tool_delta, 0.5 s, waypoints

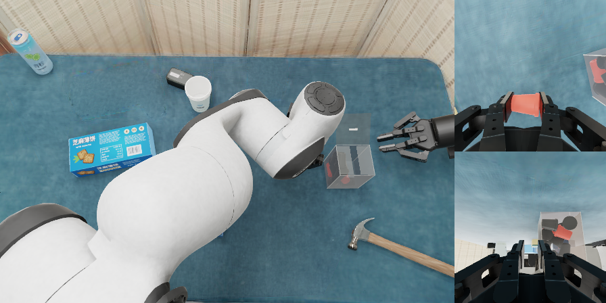R 406 784 344, -87 49 -1, 1 0 -100, 19. L 158 801 296, 0 100 2, 95 1 -32, 33. Camera 865, 0 93 38, 100 0 0

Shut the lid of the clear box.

R485459532499501499481 L445462447499497496467
